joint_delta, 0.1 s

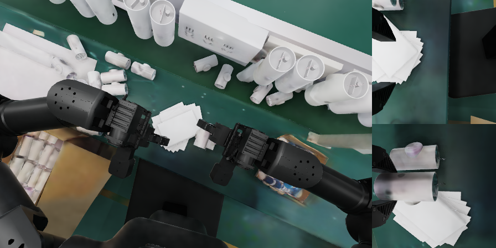R joints -50 -55 71 -134 36 -4 75, 325 -35 87, 22 31 -92, 13 93 35, 44. L joints -61 62 -68 -135 -12 -27 -89, 244 137 127, -2 -17 -99, 13 98 -17, 69. Camera 264 29 764, 7 2 -100, 23 -97 0

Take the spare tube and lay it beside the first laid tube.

R504484484498490482511456 L500509494489496505482501
